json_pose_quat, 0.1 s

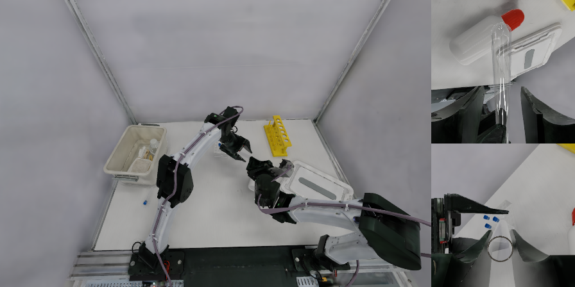R 331 -84 189, 98 -17 -6, -16 -67 -73, 17. L 380 -53 160, 10 -47 -88, 67 -62 41, 42. Camera -76 73 802, 63 0 -77, -2 -100 -2
{"right": {"position": [0.331, -0.084, 0.189], "rotation": [0.219, -0.642, 0.345, -0.649], "gripper": 0.017}, "left": {"position": [0.380, -0.053, 0.160], "rotation": [0.244, 0.900, 0.359, -0.041], "gripper": 0.042}}

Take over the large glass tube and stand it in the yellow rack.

{"right": {"gripper": 0.000}, "left": {"position": [0.380, -0.051, 0.161], "rotation": [0.243, 0.900, 0.360, -0.045]}}
